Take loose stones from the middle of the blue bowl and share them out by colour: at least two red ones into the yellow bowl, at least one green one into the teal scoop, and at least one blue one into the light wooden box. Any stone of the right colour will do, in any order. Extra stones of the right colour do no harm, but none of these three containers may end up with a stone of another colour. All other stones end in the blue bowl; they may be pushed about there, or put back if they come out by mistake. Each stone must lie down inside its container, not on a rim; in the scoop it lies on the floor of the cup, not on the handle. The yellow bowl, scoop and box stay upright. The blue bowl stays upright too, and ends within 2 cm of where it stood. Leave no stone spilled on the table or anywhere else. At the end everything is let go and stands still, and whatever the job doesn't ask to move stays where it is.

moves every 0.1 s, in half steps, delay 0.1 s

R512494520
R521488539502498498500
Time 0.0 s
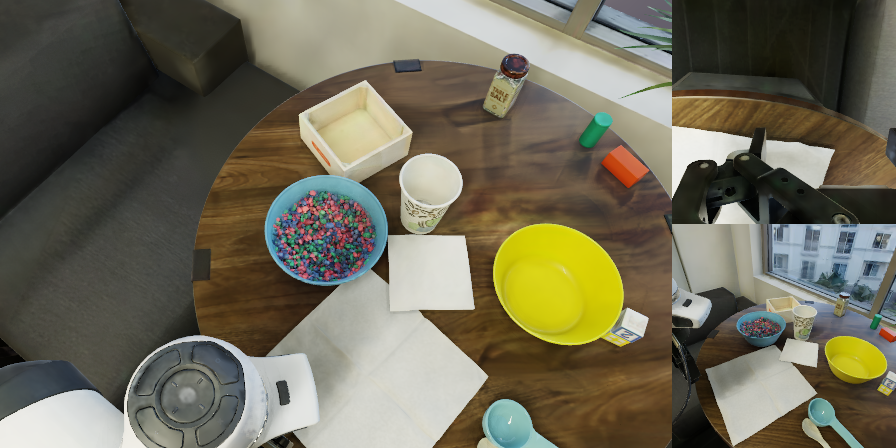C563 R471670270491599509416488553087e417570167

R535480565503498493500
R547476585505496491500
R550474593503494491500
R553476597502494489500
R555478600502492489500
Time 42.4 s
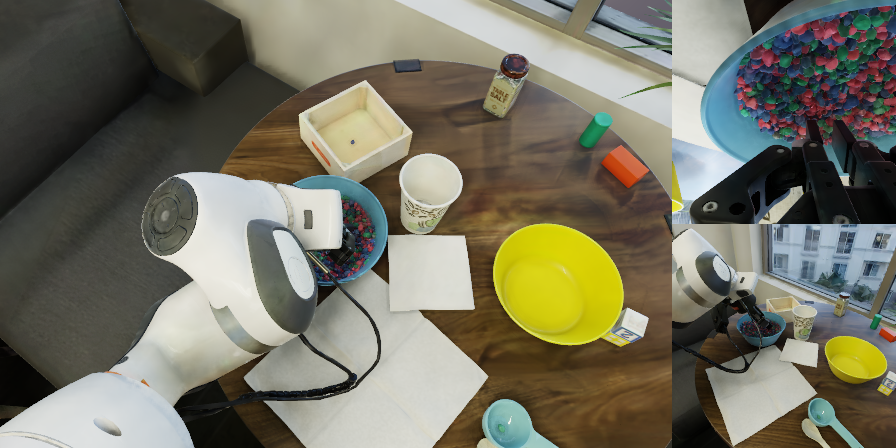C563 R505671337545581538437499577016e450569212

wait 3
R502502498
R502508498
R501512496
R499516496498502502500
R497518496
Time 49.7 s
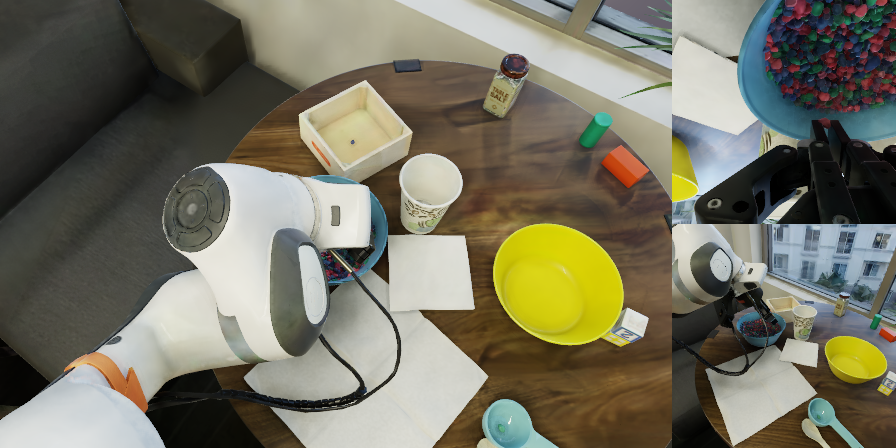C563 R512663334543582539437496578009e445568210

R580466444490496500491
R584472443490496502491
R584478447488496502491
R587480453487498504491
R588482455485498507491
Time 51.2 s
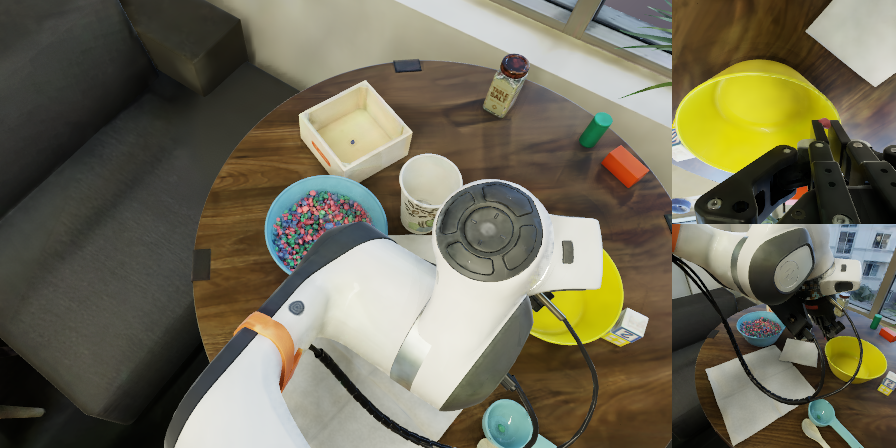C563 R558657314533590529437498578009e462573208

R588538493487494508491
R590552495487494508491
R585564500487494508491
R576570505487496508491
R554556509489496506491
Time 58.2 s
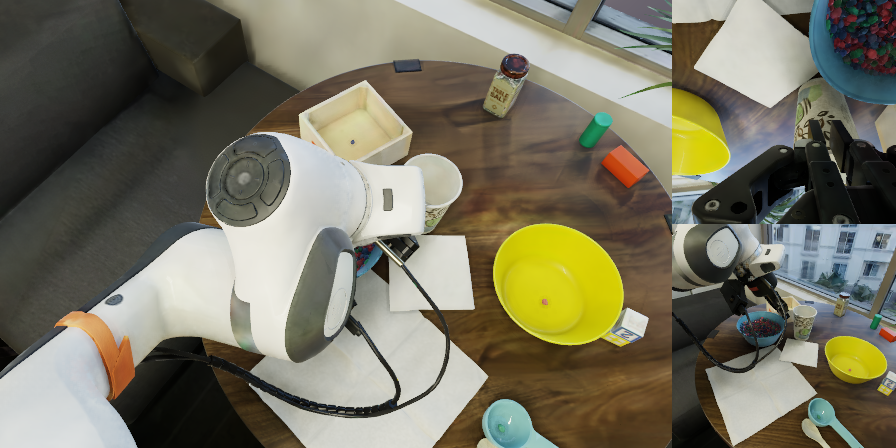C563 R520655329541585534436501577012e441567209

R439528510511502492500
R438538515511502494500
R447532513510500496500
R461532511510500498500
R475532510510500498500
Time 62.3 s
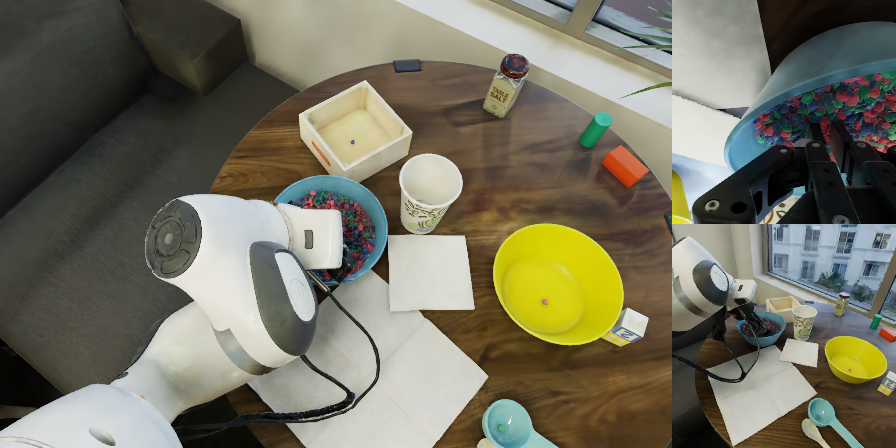C563 R505675332544581538436499577012e448569212

R496508499
R496508499
R496508499
R495508497
R497508496
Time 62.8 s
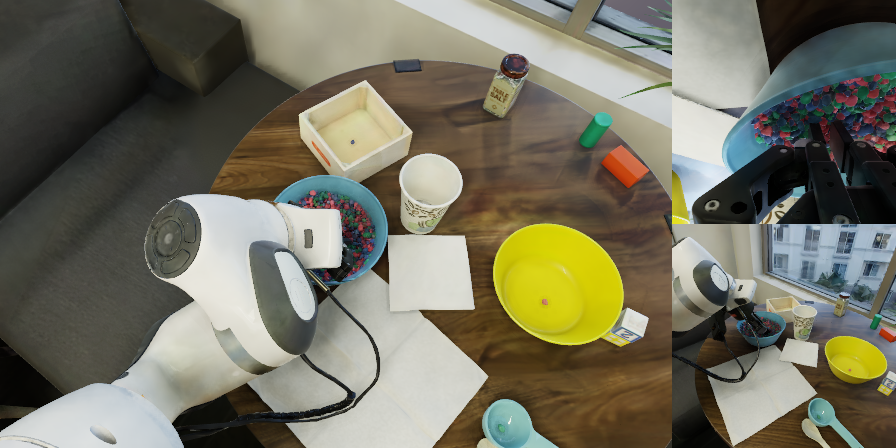C563 R505675333544581538436499577012e448569212

R497508496
R497506496
R497506496
R499506496
R499506496
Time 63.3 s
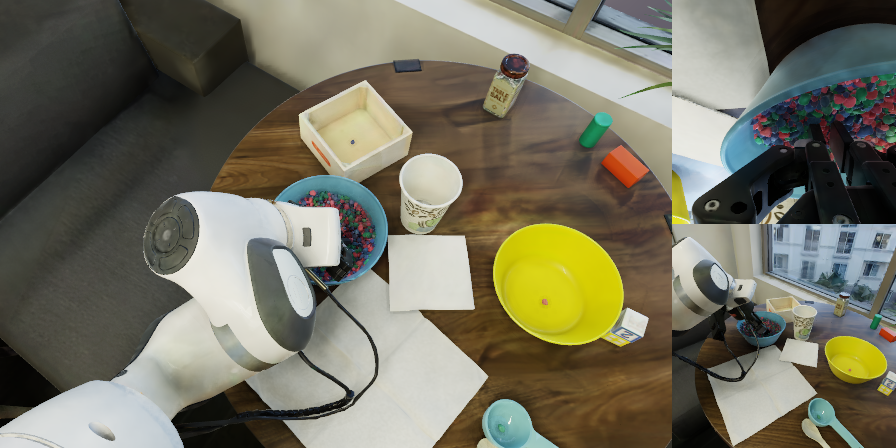C563 R504676333545582537436500577012e448569212

R499506496
R499506496
R497506496
R497506496
R499506496
R499504496
R497504496498500502487
R497504496498500502487
R497504496498500502489
R497504496498500502495
R497504496498500502495
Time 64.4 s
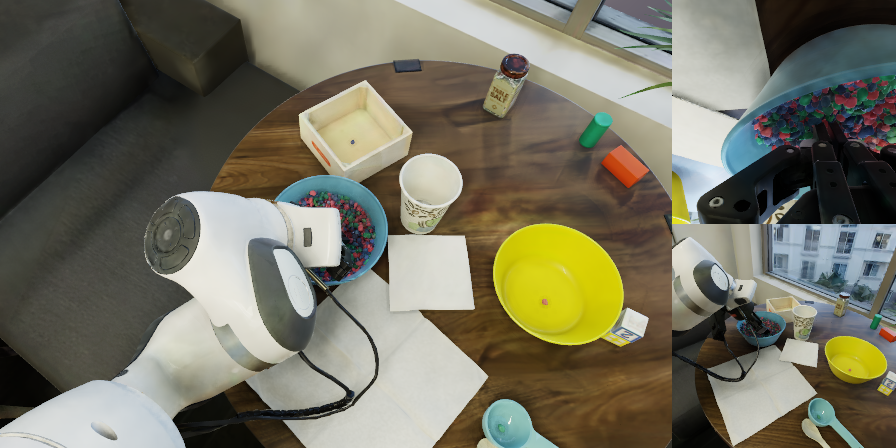C563 R505676332544582537437500577006e448569212

R497504496498500500494
R497504496
R497504496
R497502496
R497502496
R500494498500500500494
R500486498
R502474500504500497495
R502460502505500495495
R505450503507498495495
R505440505507498493495
R505440505507498493495
R505444505507496491494
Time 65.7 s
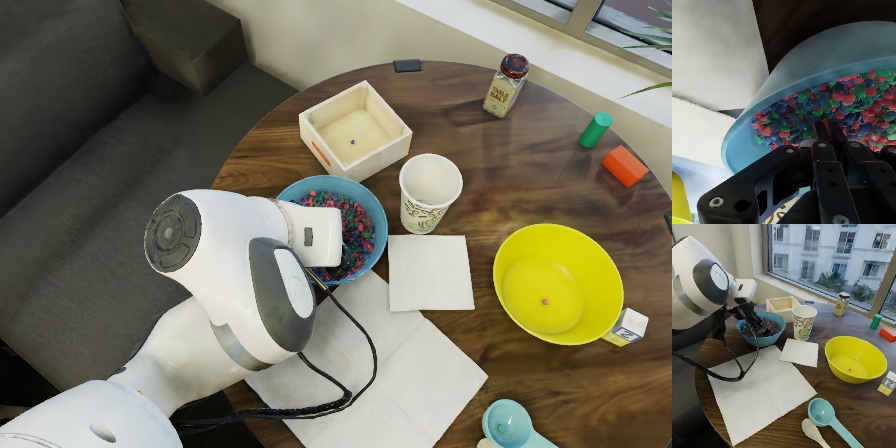C563 R505675333544582537438499578006e447569212

R505450503507496493495
R504456501505496493495
R504458501505496493495
R504458501505496493494
R504462501505496493495
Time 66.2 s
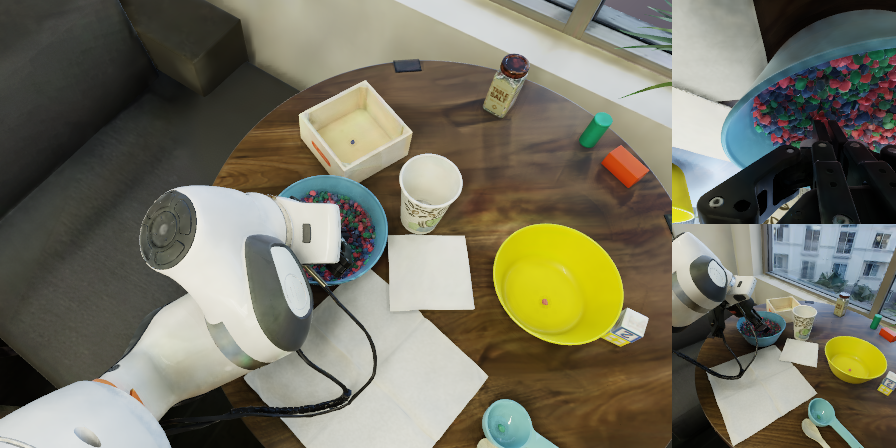C563 R505672333545581538437499578006e445568211

R502472500503496495495
R502486498
hold
R500504498
R500508502
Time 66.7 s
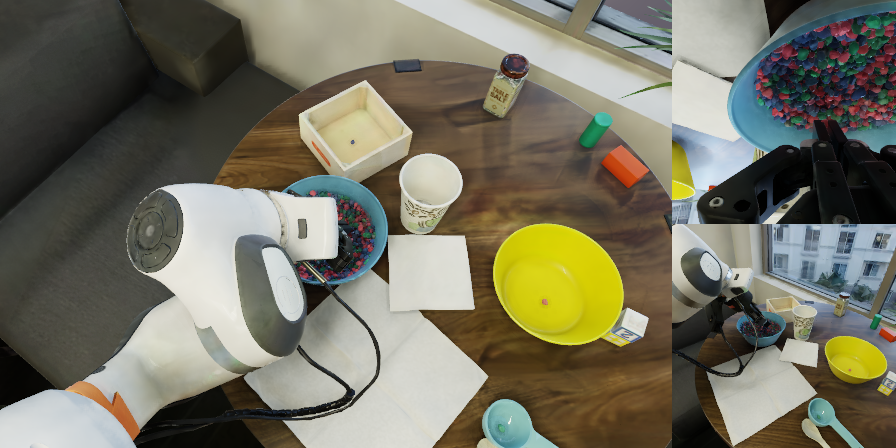C563 R505667333547579539436500577006e442567210

R500506502
R503504504
R503504504
R501504504
R501504506
R499502506
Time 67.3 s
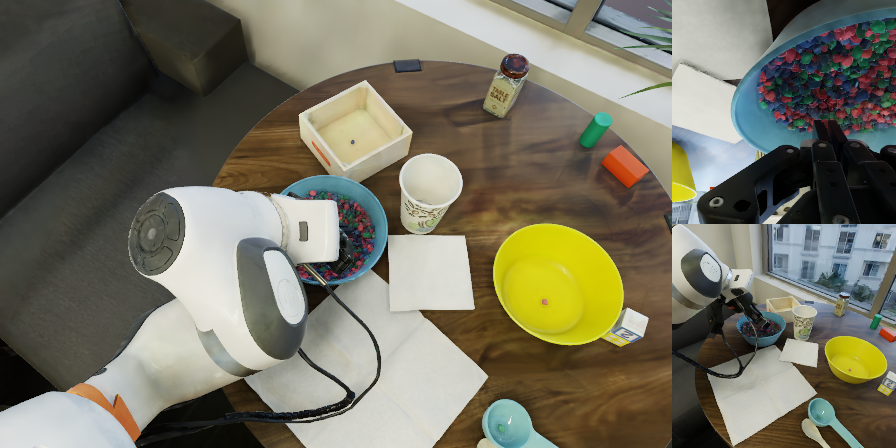C563 R505668332547579539436499577006e442567210

R499502506
R501500506
R501498506
R501498506
R501496506
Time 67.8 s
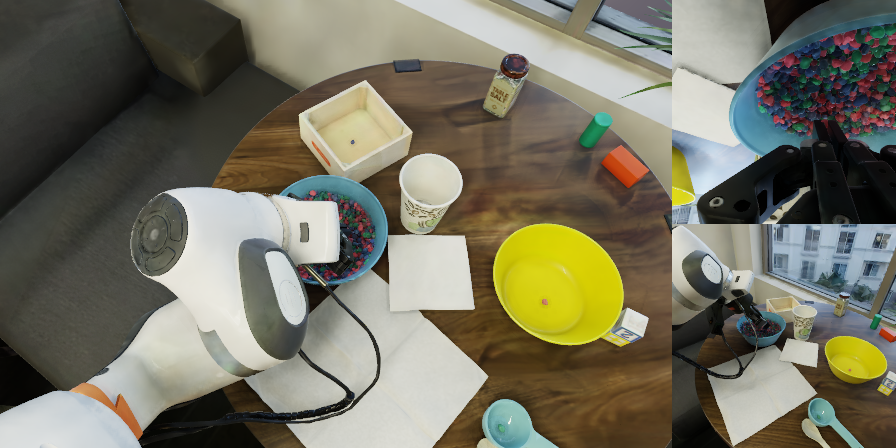C563 R505669333546579539436499577006e442567210

R501496504
hold
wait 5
R513484492
R526468484498502502495
R548458470497502505495
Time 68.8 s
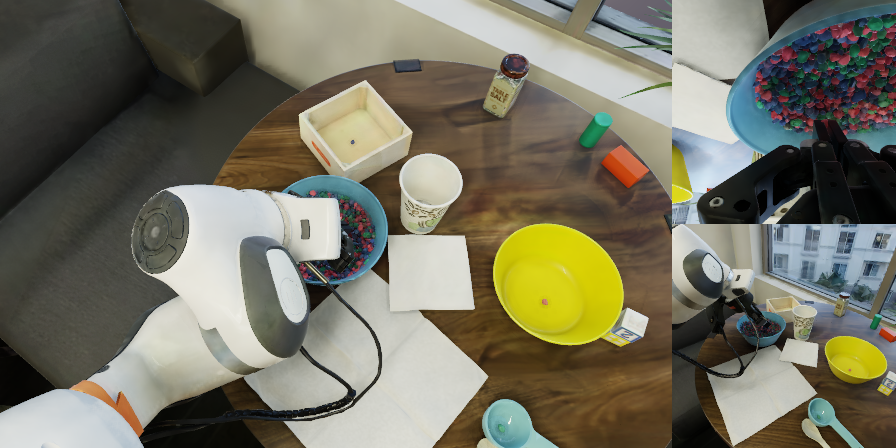C563 R506668333546580540436499577006e443567210

R564450459494502503495
R571450452494502503495
R577456451494502503495
R579462450492502503495
R579468452491500506495
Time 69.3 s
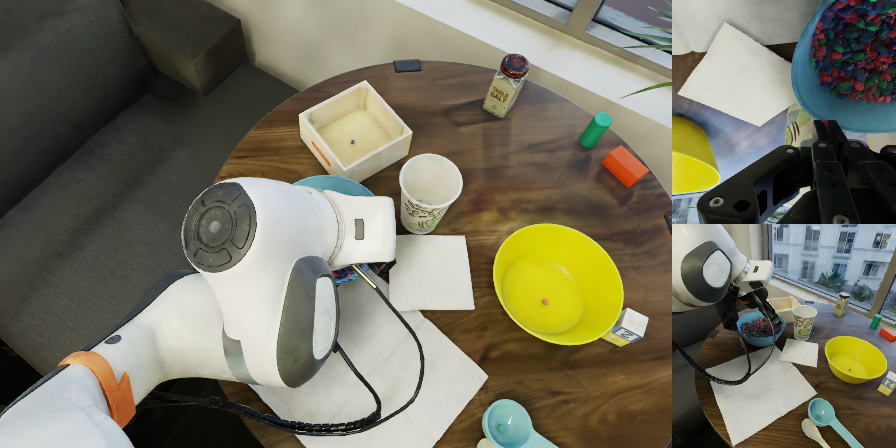C563 R518661328542582538436498577006e441567208

R580474454489502508495
R582478460489502508495
R581482466489500510495
R585492474490500512495
R589498477490500514495
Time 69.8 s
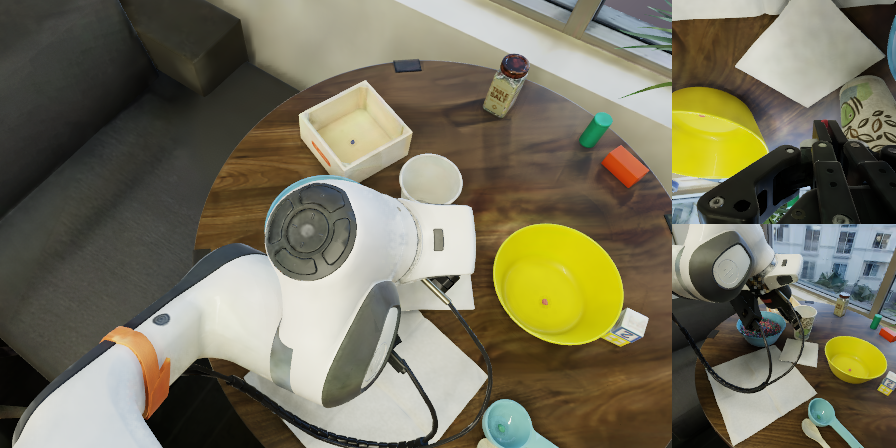C563 R534656320540585534436500577006e444567208

R590502483490500514495
R593508486490500514495
R594512492490500514495
R592516495492500513495
R591524501492500513495
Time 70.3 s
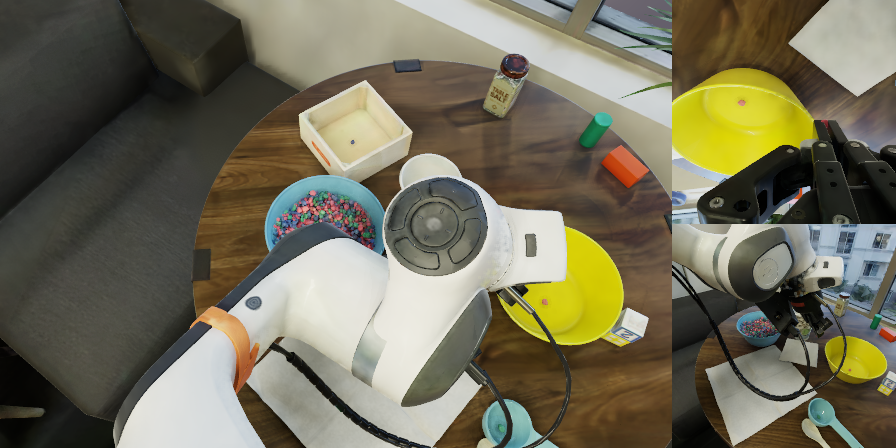C563 R551657315536589529436501577005e455570210

R592532503492500513495
R588536505492500513495
R585550508492500512495
R577558509491500510495
R567562511491500508495
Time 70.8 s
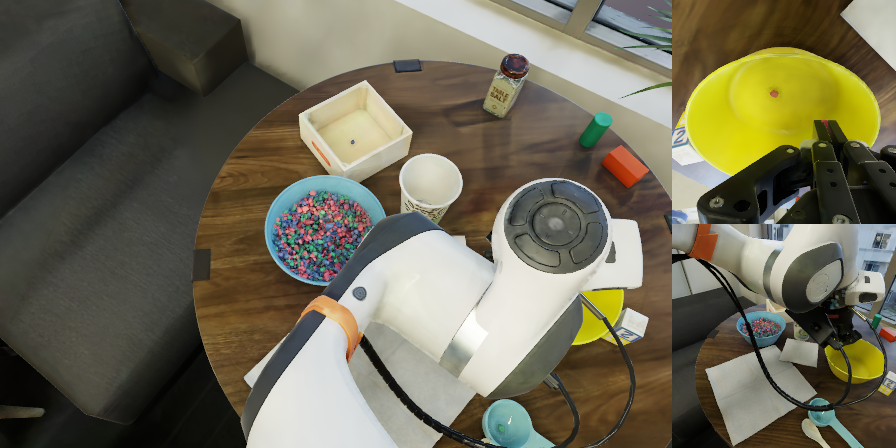C563 R569664314529592526436499577005e470578213

R544546511493500505495
R530542511493500505495
R518536511494500503495
R513532508494500501495
R509530505494500501495
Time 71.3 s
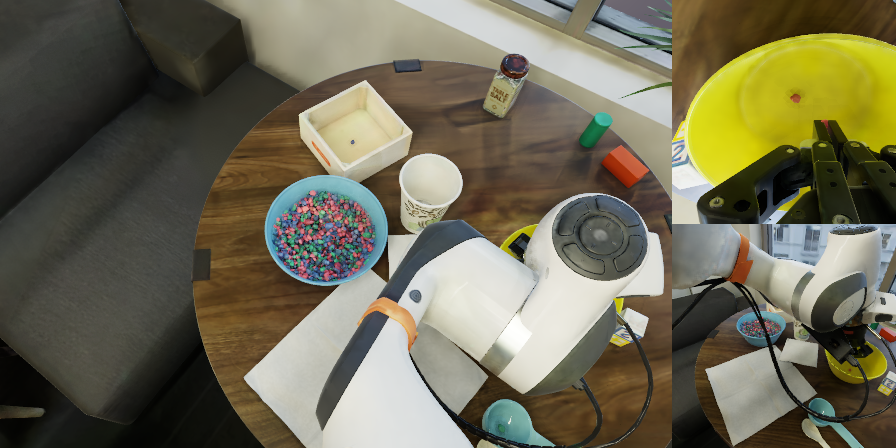C563 R575673315526593524435498576005e478584216

R509526505
R507516503
R507512503
R505512503
R505514503
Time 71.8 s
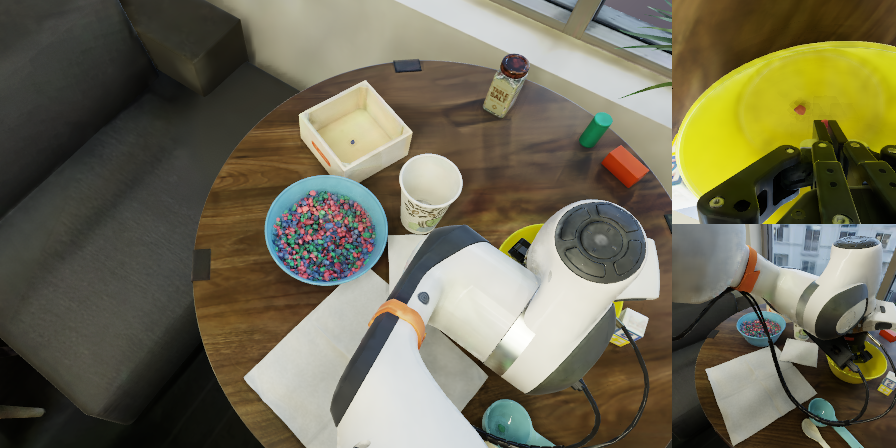C563 R576677315525594524435498576005e481586217

R503518504
R503516506
R503510506
R505504507
R505500505
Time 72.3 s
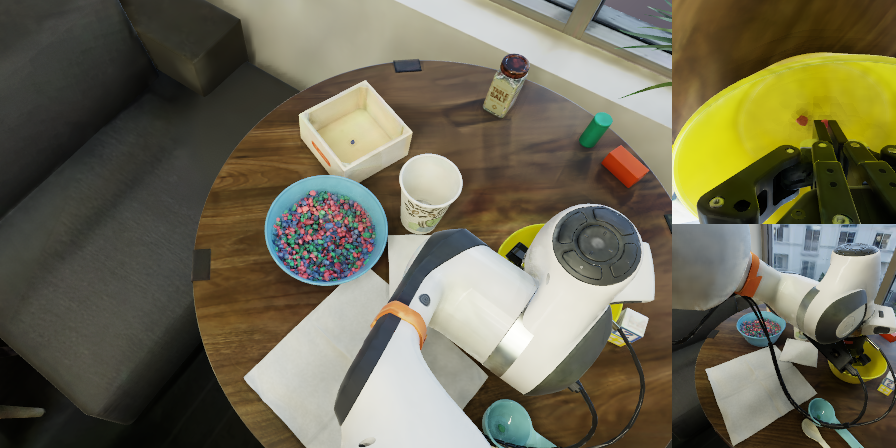C563 R576680315524594523435498576005e481587218

R505498505
R505498505
R503498506
R501498504
hold
